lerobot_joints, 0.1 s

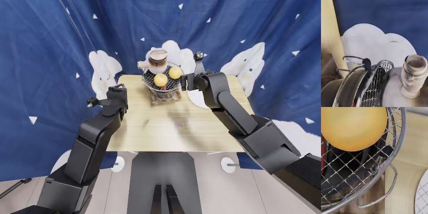R joints -21 23 38 -112 -19 -30 69, 570 -126 264, 72 16 -67, 23 -97 1, 89. L joints -4 -17 -15 127 108 51 26, 505 195 261, 94 5 -35, 35 -16 92, 62. Torso joints 22. Base. Camera 219 23 638, 48 -1 -88, -2 -100 0
{"right_j1.pos": -21.2, "right_j2.pos": 22.9, "right_j3.pos": 38.1, "right_j4.pos": -112.1, "right_j5.pos": -18.5, "right_j6.pos": -30.0, "right_j7.pos": 68.9, "right_grip.pos": 89, "left_j1.pos": -3.6, "left_j2.pos": -17.1, "left_j3.pos": -14.8, "left_j4.pos": 127.4, "left_j5.pos": 108.3, "left_j6.pos": 50.9, "left_j7.pos": 26.4, "left_grip.pos": 62, "t1.pos": 21.8, "forward.pos": 0.0, "left.pos": 0.0, "turn_left.pos": 0.0}

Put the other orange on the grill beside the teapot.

{"right_j1.pos": -13.9, "right_j2.pos": 25.2, "right_j3.pos": 37.4, "right_j4.pos": -119.9, "right_j5.pos": -12.6, "right_j6.pos": -34.9, "right_j7.pos": 68.8, "right_grip.pos": 90, "left_j1.pos": -3.6, "left_j2.pos": -17.1, "left_j3.pos": -14.8, "left_j4.pos": 127.4, "left_j5.pos": 108.3, "left_j6.pos": 50.9, "left_j7.pos": 26.4, "left_grip.pos": 63, "t1.pos": 21.8, "forward.pos": 0.0, "left.pos": 0.0, "turn_left.pos": 0.0}
